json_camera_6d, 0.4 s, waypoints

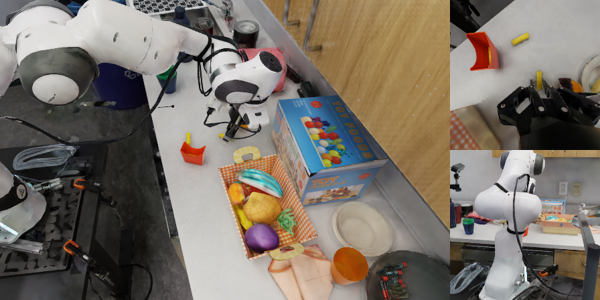R 11 -50 1026, -30 50 81, 36 -73 58, 27. Camera 800, 0 -62 -78
{"arm": {"position": [0.011, -0.050, 1.026], "rotation": [-0.883, -0.467, -0.044, 0.358, -0.733, 0.578], "gripper": 0.027}}

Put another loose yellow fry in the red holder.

{"arm": {"position": [0.015, -0.046, 1.034], "rotation": [-0.888, -0.460, -0.018, 0.367, -0.731, 0.576], "gripper": 0.027}}
